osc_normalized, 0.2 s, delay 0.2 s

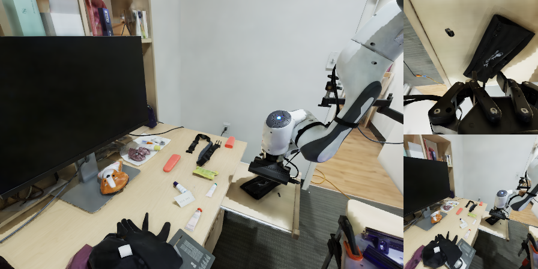R 396 -355 12, 3 -42 -91, 100 7 0, 43. Camera 267 386 550, 48 -74 -46, -82 -57 5

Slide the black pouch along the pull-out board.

[0.000, -0.066, 0.006, 0.002, -0.005, -0.048, 0.01]
